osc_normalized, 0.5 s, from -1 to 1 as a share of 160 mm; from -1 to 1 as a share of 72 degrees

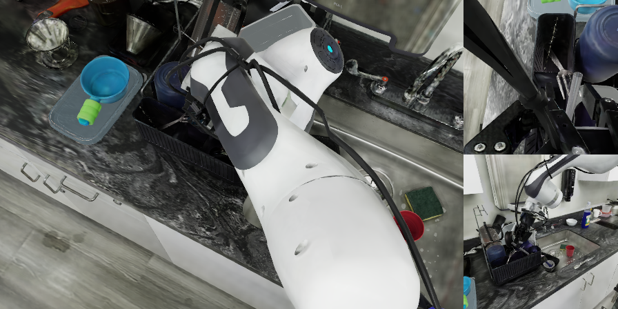R 612 298 213, -3 59 -81, 99 -10 -11, 32. Camera 220 101 1000, 38 12 -92, 32 -95 0

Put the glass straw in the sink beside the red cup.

[0.001, 0.001, 0.001, -0.001, -0.003, -0.005, 1.00]
